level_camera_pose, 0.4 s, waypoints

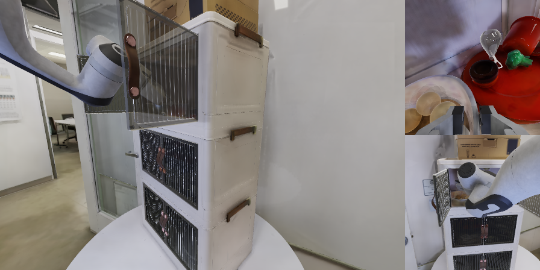R -127 2 638, 72 59 36, 26 25 -93, 17. Camera 629, 0 20 98, 100 -1 0
R468500410572559536526525407017

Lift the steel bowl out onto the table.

R469505410557571542542518411019
